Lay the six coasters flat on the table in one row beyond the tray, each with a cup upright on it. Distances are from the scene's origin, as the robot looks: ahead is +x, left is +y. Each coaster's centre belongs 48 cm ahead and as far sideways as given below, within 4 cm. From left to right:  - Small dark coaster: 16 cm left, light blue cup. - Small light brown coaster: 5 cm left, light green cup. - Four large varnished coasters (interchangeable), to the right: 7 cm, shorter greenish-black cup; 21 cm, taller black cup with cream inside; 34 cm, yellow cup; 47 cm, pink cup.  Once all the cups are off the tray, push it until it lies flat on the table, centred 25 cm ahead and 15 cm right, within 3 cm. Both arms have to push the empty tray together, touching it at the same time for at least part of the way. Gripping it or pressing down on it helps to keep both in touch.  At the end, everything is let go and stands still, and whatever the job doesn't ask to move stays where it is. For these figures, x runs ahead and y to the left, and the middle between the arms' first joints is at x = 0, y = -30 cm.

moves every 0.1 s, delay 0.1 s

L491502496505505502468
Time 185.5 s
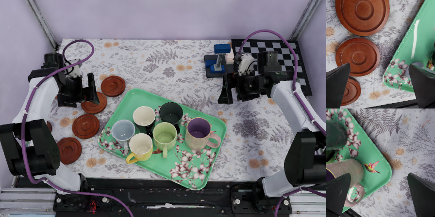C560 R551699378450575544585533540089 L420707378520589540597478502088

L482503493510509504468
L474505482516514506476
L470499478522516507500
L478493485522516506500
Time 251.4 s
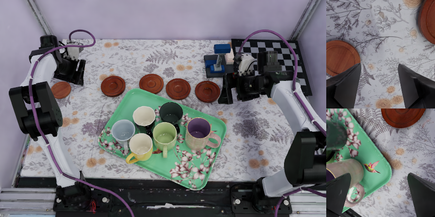C560 R551699378450575544585533540089 L399717411514587547595502468055

L483516499498504497500
L485518499498504496500
L485517500499503496500
L486514501499502496500
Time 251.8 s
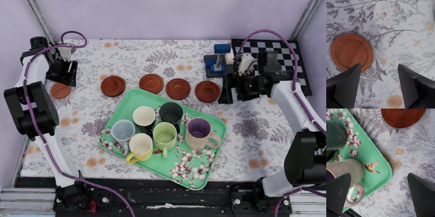C560 R551699378450575544585533540089 L392718410514588546595503467055

L492515502500503496500
L497517503499503496500
L500519502499503496500
L500522502499502496500
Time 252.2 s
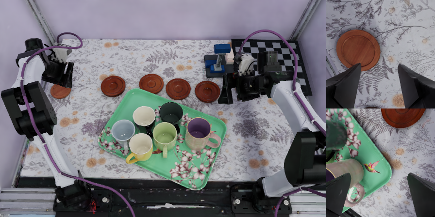C560 R551699378450575544585533540089 L389719410513588546595503468055

L499524502499502496500
L499523502499502496500
L500523500499502496500
L501522499498502495500
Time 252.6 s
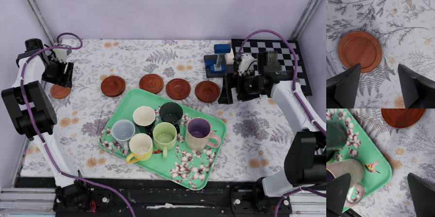C560 R551699378450575544585533540089 L388719411513587547594503467055

L502521499498502495500
L502519500498502495500
L502519500498502496500
L502517499499502496500
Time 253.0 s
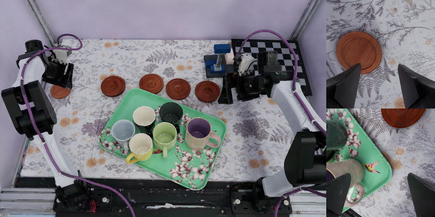C560 R551699378450575544585533540089 L388722410515587546594502467055

L501510500
L501503500
L501499502
hold
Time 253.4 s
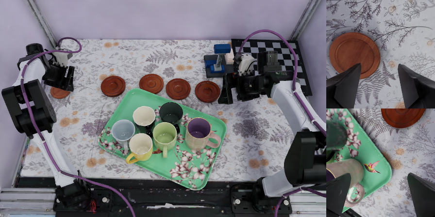C560 R551699378450575544585533540089 L389725410518587545594499466055

hold
hold
hold
L499507500499499501476
L498512501500499501476
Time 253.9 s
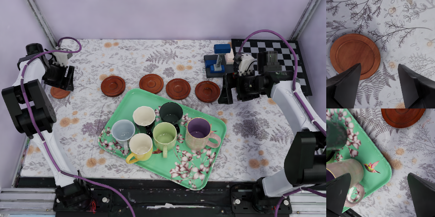C560 R551699378450575544585533540089 L389725410518587546594499465052

L497516502500499501483
L497516501
L497513501
L497510500
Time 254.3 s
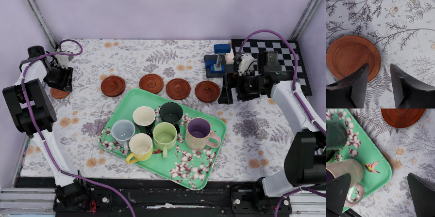C560 R551699378450575544585533540089 L388729411518587546594499465032

L498510499
L498511499
L498511499499499500500
L497508500
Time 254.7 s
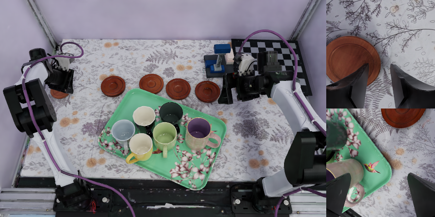C560 R551699378450575544585533540089 L389732410518587546594499465032

L498506500
L498502500
L497502499
L498502499
L498502499
L498502499
L498502499
L498502499
L498502499
L499502499
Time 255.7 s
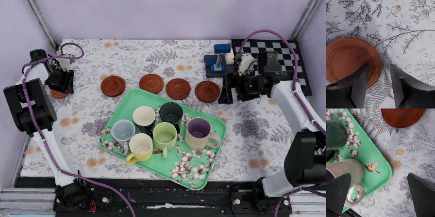C560 R551699378450575544585533540089 L388733411518587546594499466032

L499502499
L499502499
L499502499
L499502499
L499503499
L499504499
L499504499
L499504499
L499504499
L499504499
L500504499
L500504498
L500504498
L500504498
L500504498
L500504498
L501503498
L500503498
L500503497
L500503498499500500468
L500503497499500500468
L503504496498501499479
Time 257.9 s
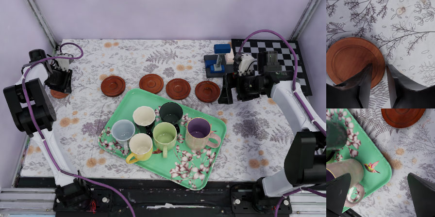C560 R551699378450575544585533540089 L387733412517586548594500466016

L505504495497501500489
L505504495497501500489
L504504495497501500489
L505495498500501500490
L505487500502501501490
L505480502504501501490
L506475503505502502490
L506474502505502502490
L506472503505502502490
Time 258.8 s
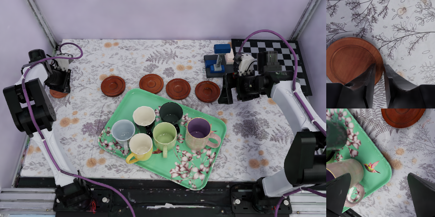C560 R551699378450575544585533540089 L387733412517586548594500466011

L506473503505501502490
L506473504505501502490
L505472505505501502490
L505473504505502501490
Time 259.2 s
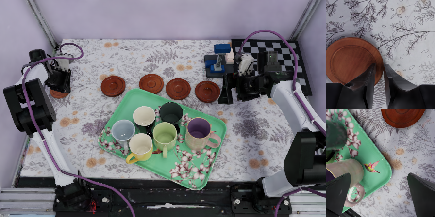C560 R551699378450575544585533540089 L387733411517586547594501466011

L505472505506502501490
L505472505506502501490
L504473506506501501490
L502474508507501502490
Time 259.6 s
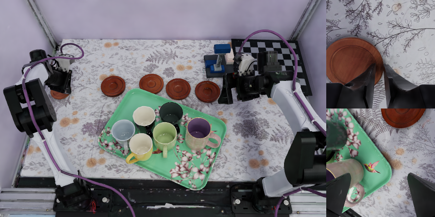C560 R551699378450575544585533540089 L389732410517587545594499466011

L498476511508501502490
L497483510507500502490
L497492508505500501490
L497499507
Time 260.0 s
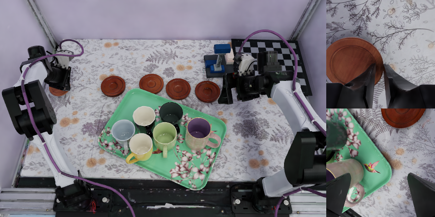C560 R551699378450575544585533540089 L389726411516586549594502465011

L498501506
L499502504
L499502502
L500503501
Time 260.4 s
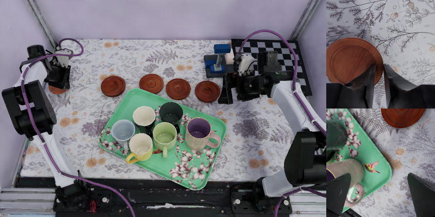C560 R551699378450575544585533540089 L389725412516584551594504465011

L500503500
L501504499
L501504499
L501504499
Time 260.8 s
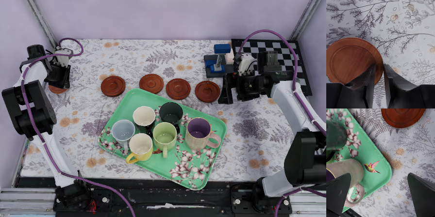C560 R551699378450575544585533540089 L389725413516584552594504465011

L501504499
L500503499
L500503499
L500503499
L508494494497503499490
L516484490495506498490
L529480490495510498490
L540475495497514499490
L546472500500516500490
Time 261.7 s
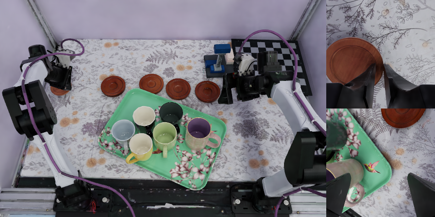C560 R551699378450575544585533540089 L392725410520586547592500461011

L549478499501517501490
L546482497502517501490
L542486496503516501490
L529488494502512501490
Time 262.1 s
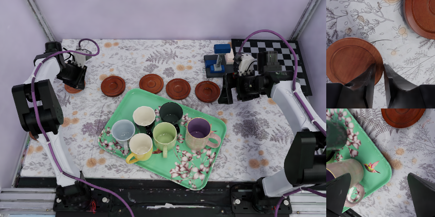C560 R551699378450575544585533540089 L407724410528587541584498446011

L520499491501509501490
L513503492502506501490
L511507492502505501490
L509504495503504501490
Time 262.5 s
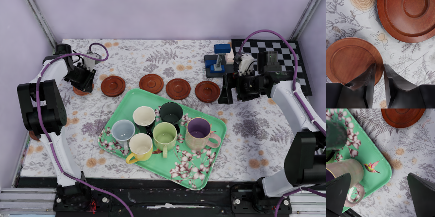C560 R551699378450575544585533540089 L414729406532588535579496439011

L508496501505504501490
L506494503505503501490
L505494502504503501490
L504495500504502500490
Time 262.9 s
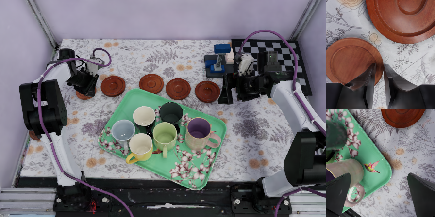C560 R551699378450575544585533540089 L416732406532588535578497438011

L505497499503502500490
L505499497
L505500496
L505500495
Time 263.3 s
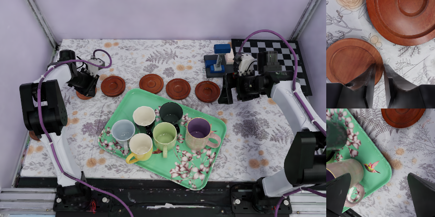C560 R551699378450575544585533540089 L416733406532587537578498437011

L505499496
L505499496
L505499496
L505500496
L505500496
L505500496
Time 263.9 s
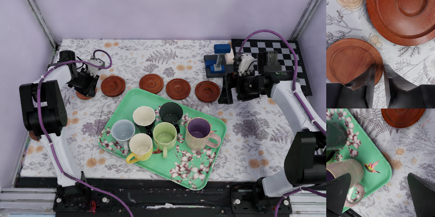C560 R551699378450575544585533540089 L416733406532587538578499437011

L505500496
L503500496
L501500496
L500500496
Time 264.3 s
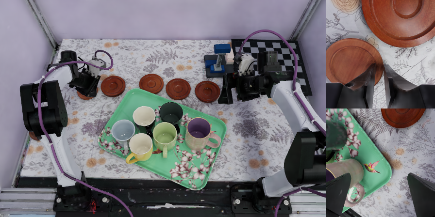C560 R551699378450575544585533540089 L417733406532586538577500436011

L500500497
L499500497
L499500497
L499500497
L499500498
L499500498
hold
L499499499500500500521
L499499500500500500521
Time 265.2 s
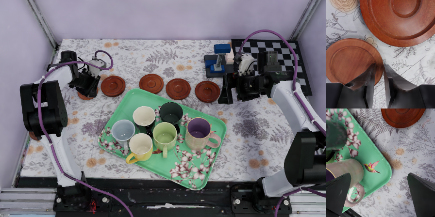C560 R551699378450575544585533540089 L418733406533587538577499436012

L499499500500500500520
L497500503
L497500504
L497499504
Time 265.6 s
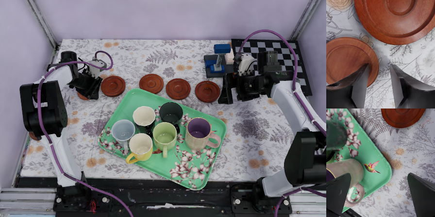C560 R551699378450575544585533540089 L418733404534587536576497436031

L497499504
L498490500
L499480497
L491463495503495502500
L483447496506491503500
L474449489506486503500
L465460481504481502500
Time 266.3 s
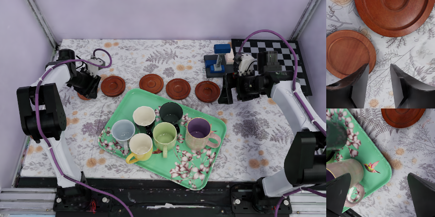C560 R551699378450575544585533540089 L417725402532587538578498437031

L466477477501481501500
L467493469497480500500
L469499468497481499500
L471498471498482500500
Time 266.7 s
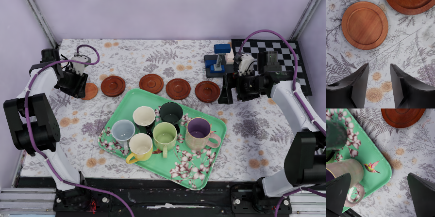C560 R551699378450575544585533540089 L408718395525586544587500451031

L468495472500481500500
L466494474501481501500
L469496476501482501500
L467497476502481502500
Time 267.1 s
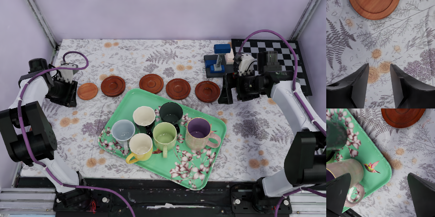C560 R551699378450575544585533540089 L400718384518588544594497466031

L466498476503481502500
L468499478503483502500
L465499478503482502500
L466500480503484503500
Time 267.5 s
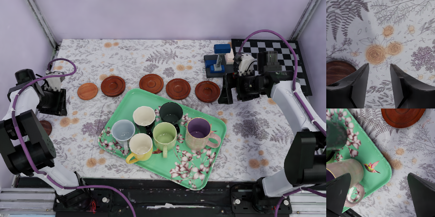C560 R551699378450575544585533540089 L391719374511588545598497483031

L470501482503486502500
L473502485503489503500
L476501489504493503500
L479502492504495503500
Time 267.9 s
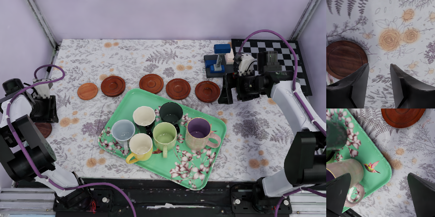C560 R551699378450575544585533540089 L384721367505589546600497495031

L481501494503497503500
L484499498504498503500
L488501502504500503500
L491504503504500502500
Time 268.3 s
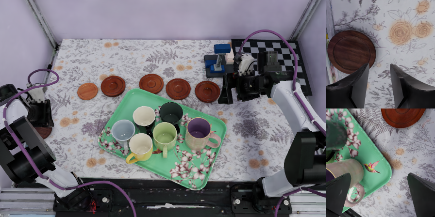C560 R551699378450575544585533540089 L380722364502589546600497500031

L492506504503500502500
L492507505503500502500
L492508506503500501500
L493507505
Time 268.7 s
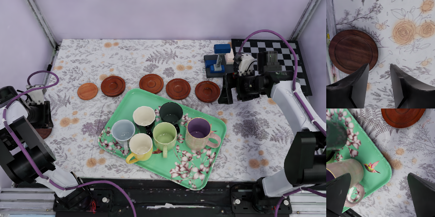C560 R551699378450575544585533540089 L379723363501588547600498500031

L494506504
L495505504
L496505504
L496505504
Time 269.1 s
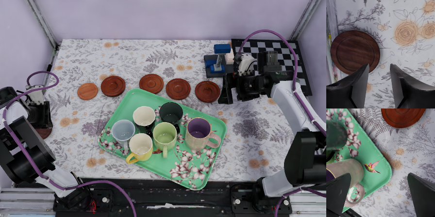C560 R551699378450575544585533540089 L378724363501588547600499500031

L496505504
L497505504
L498503503
L500501502
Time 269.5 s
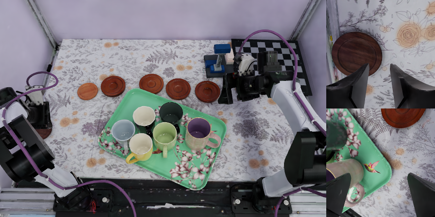C560 R551699378450575544585533540089 L377725364501588548600499500031

hold
hold
hold
hold
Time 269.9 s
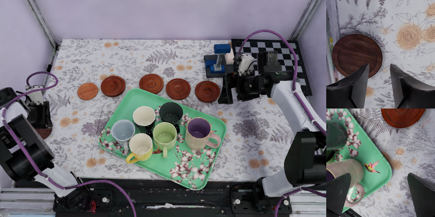C560 R551699378450575544585533540089 L377725365501587549600499500031

L500506500
L499512500500500501500
L499516500
L498515501
L497511502
L497508502
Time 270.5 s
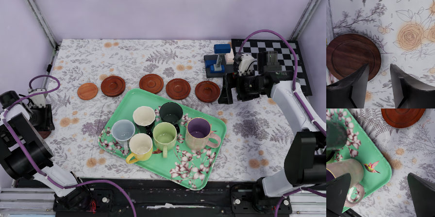C560 R551699378450575544585533540089 L378730364502588548600498500031

L498509501
L499510500
L499510500
L499507500
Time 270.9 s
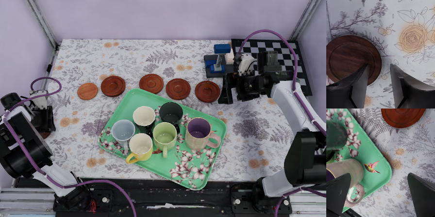C560 R551699378450575544585533540089 L378732364501587549600499500031

L498505501
L500505499
L500505498
L501505498
